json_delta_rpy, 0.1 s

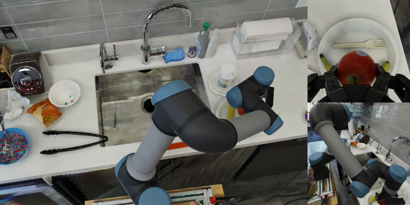R 395 -462 259, 0 0 -100, -94 34 0, 63. Camera -210 31 1531, 48 -6 -88, -12 -99 0

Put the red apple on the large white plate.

{"arm": {"position": {"x": 0.2, "y": -0.4, "z": -11.6}, "grip": 0.27}}
